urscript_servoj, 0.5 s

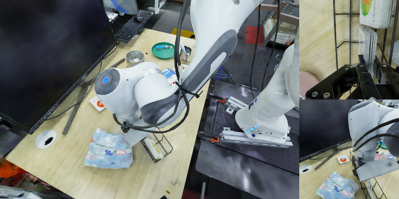R joints 3 22 29 -120 -20 127 78, 459 259 99, -12 -19 -98, 54 82 -22, 16. Camera 320 497 684, 23 -53 -82, -92 -39 0
servoj([0.0539, 0.3833, 0.5139, -2.0872, -0.3568, 2.2097, 1.3548])
rq_move(207)

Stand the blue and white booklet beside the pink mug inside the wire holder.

servoj([0.0649, 0.4103, 0.5047, -2.0677, -0.3698, 2.2111, 1.3633])
rq_move(255)
